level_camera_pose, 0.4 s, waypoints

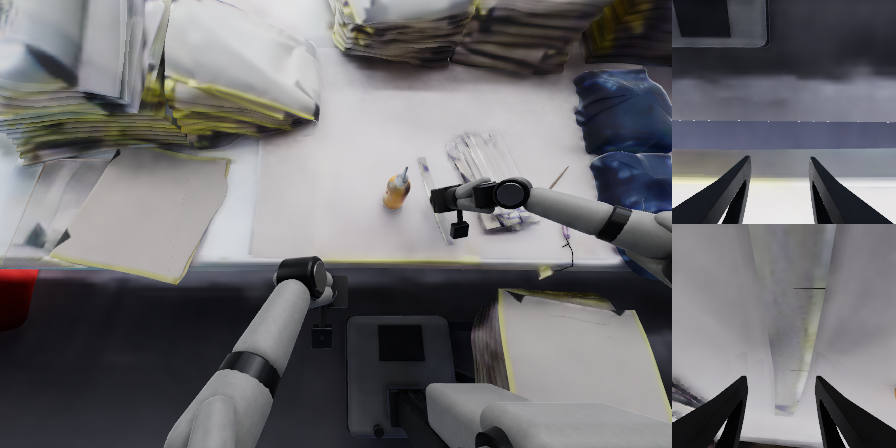R 314 726 348, -4 91 42, -98 4 -19, 47. L -24 664 60, 0 100 -2, -100 0 1, 40. Camera 754, 0 94 35, 100 0 0
R579682337496591542402504481047 L494666265500600498400500501040

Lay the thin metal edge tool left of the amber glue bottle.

R589669336500591542400503492033
